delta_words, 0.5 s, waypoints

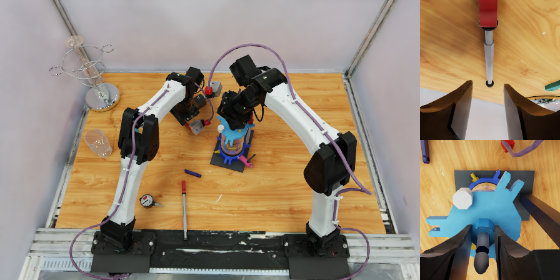R 60 765 508, -48 86 15, 29 0 96, 26. L -153 909 668, -17 97 20, -73 1 -68, 33. Camera 962, -2 86 50, 100 2 0

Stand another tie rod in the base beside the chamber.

R down 5 tipaway 0 close 26 L right 0 close 1
